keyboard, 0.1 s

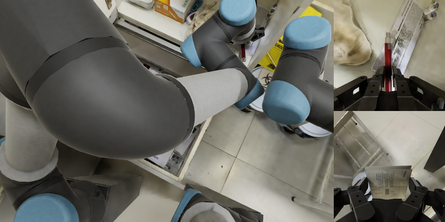R 367 631 144, 39 86 -33, -90 29 -32, 71. L 253 706 408, 34 91 23, 94 -35 -2, 13. Camera 758, 0 97 23, 100 0 0

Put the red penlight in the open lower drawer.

R> x11 L> a2 r3 s3 i1 x13
